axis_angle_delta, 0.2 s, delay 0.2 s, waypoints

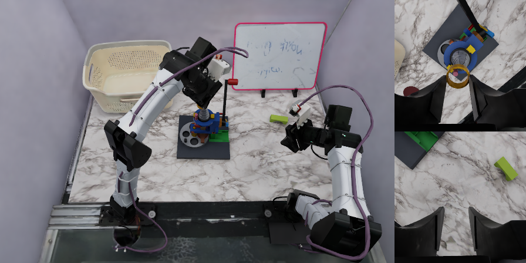R 232 -283 177, 58 47 -67, 64 -77 1, 41. L 335 26 263, 30 -37 -88, -75 -67 3, 38. Camera -168 55 940, 49 -1 -87, -1 -100 1

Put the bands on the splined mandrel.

right position: 0.1 0.1 0.0; rotation: 0.84 -0.07 0.54 0.3; gripper: 4.2
left position: -0.2 -0.7 -1.1; rotation: 0.03 -0.46 0.89 2.8; gripper: 3.5
